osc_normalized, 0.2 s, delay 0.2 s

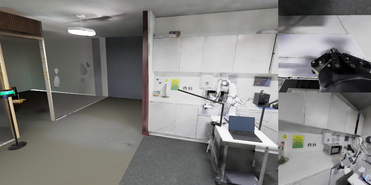R 306 363 -81, 50 -1 -86, 1 100 0, 0. Camera -2714 901 913, 94 27 -23, 28 -96 0

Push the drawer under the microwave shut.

[0.042, 0.001, 0.001, 0.000, 0.000, 0.000, 0.99]
